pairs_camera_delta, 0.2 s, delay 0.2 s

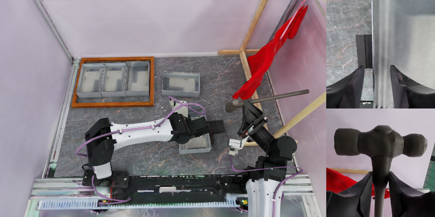R 295 -12 770, -62 -73 28, -16 -23 -96, 25. L 68 99 919, 0 -15 99, 100 -9 -1, 40. Camera 998, -2 -48 -88

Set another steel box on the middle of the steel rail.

R: position x=-2 y=-1 z=-7 rotation rx=+2.4 ry=+0.6 rz=-1.0 grip=-25 | L: position x=-13 y=-4 z=+2 rotation rx=+0.9 ry=-2.7 rz=+0.5 grip=+20
